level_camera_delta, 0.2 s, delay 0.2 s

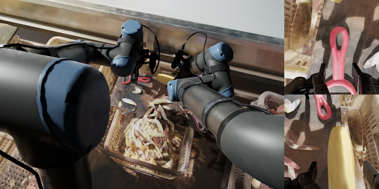R 129 745 472, -46 87 19, 38 0 92, 74. L -39 754 495, 0 100 0, -9 0 -100, 45. Camera 1053, -1 88 47, 100 1 0

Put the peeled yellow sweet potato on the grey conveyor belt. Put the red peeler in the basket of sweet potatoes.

R499502501500500500440 L500499501500500500455
